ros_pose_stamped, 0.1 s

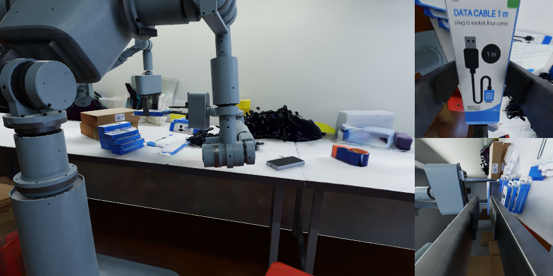R 391 -90 209, 16 99 -2, -2 -2 -100, 16. L 414 35 186, 0 0 -100, 99 -16 0, 62. Camera -647 -542 382, 93 26 -26, 27 -96 0
right_pose: {position: {x: 0.3909, y: -0.0898, z: 0.2091}, orientation: {x: -0.712, y: 0.065, z: -0.050, w: 0.698}}
right_gripper: {position: 0.0155}
left_pose: {position: {x: 0.4141, y: 0.0346, z: 0.1860}, orientation: {x: 0.762, y: 0.648, z: 0.000, w: 0.002}}
left_gripper: {position: 0.0616}

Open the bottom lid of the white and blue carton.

right_pose: {position: {x: 0.3951, y: -0.0845, z: 0.2050}, orientation: {x: -0.711, y: 0.068, z: -0.050, w: 0.698}}
right_gripper: {position: 0.0160}
left_pose: {position: {x: 0.4142, y: 0.0347, z: 0.1860}, orientation: {x: 0.761, y: 0.648, z: 0.000, w: 0.002}}
left_gripper: {position: 0.0481}
